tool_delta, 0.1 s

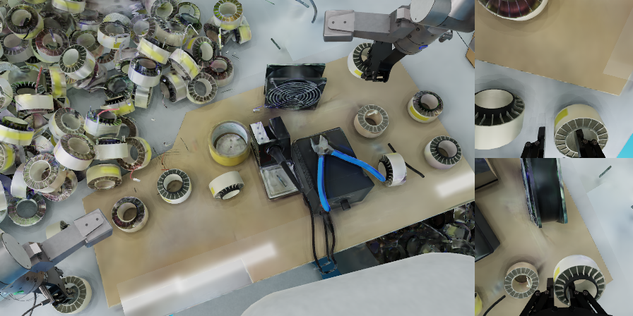R 258 699 468, -13 97 21, 15 -19 97, 17. L -325 804 69, 0 100 -1, 63 -1 -78, 38. Camera 832, 0 93 37, 100 0 0

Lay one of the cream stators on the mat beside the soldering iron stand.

R547457477488509477483 L500500500500500500499
